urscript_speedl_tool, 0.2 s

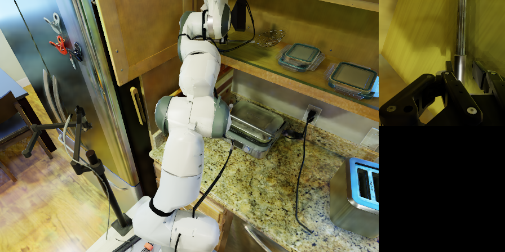R 167 511 1099, 27 79 55, -7 59 -80, 28. Camera 1051, -1 70 71, 100 1 0

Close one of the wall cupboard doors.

speedl(in_tool([-0.021, 0.047, -0.092, 0.02, 0.02, 0.00]), a=5)
rq_move(170)
